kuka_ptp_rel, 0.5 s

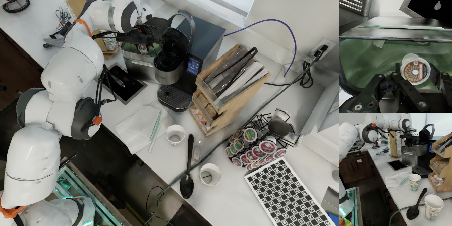R joints 16 47 9 -50 -9 106 -4, 762 270 506, 17 3 -99, -44 90 -5, 49. Camera 298 -288 1166, 35 28 -89, 63 -77 0

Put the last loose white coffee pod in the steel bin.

PTP_REL {A1 0.13, A2 3.52, A3 -0.45, A4 -1.23, A5 -0.22, A6 2.68, A7 0.34}
GRIP(9.8)
